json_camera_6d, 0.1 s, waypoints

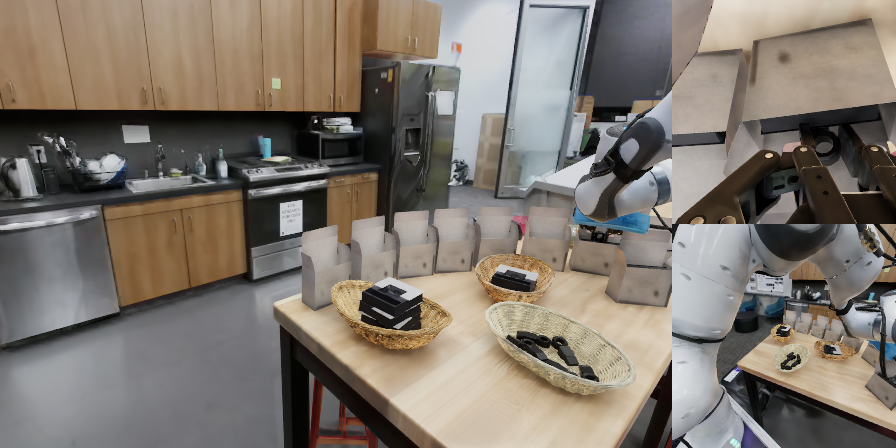R 695 33 974, 32 66 68, -80 -19 57, 25. Camera 423, 1 -95 -31
{"arm": {"position": [0.695, 0.033, 0.974], "rotation": [-0.501, 0.726, -0.471, -0.803, -0.188, 0.565], "gripper": 0.025}}

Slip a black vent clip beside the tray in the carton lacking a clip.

{"arm": {"position": [0.696, 0.032, 0.977], "rotation": [-0.495, 0.730, -0.471, -0.808, -0.188, 0.558], "gripper": 0.000}}
